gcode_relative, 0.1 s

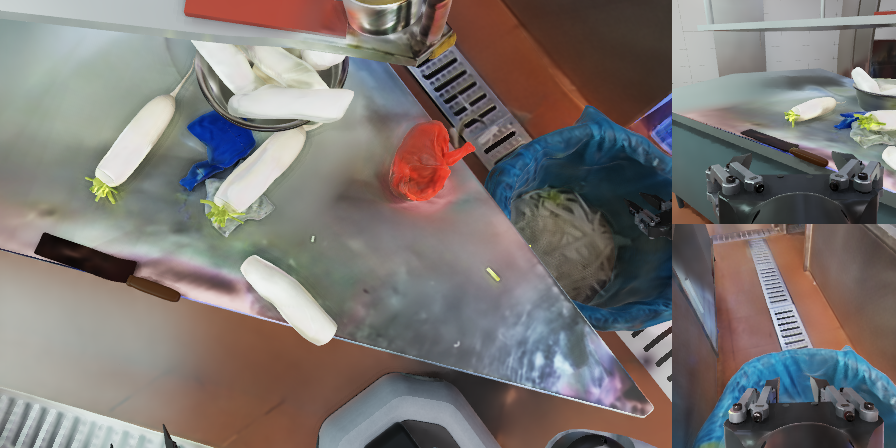R 216 -701 54, 66 -19 -73, -28 -96 0, 36. L 412 321 187, 92 -27 -27, -28 -96 1, 90. Camera 323 -23 1260, 17 -12 -98, -59 -81 0

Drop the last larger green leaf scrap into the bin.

T1 G91 G1 X0.6 Y21.7 Z1.3 A0.1 B-0.4 C2.3 S36.2
